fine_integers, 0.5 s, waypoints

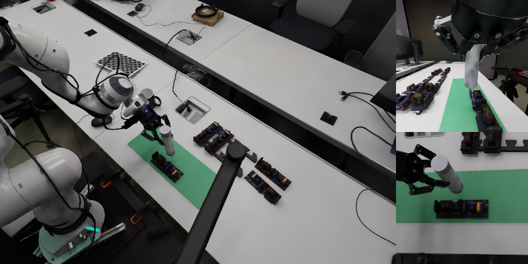R 420 4 192, 1 -84 -54, -100 -1 -2, 42. Camera 145 -435 977, 41 39 -82, 69 -73 0
41959,426,19160,16198,-16253,8986,4188

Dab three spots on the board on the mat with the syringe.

41504,-5219,17960,16672,-16338,8580,130
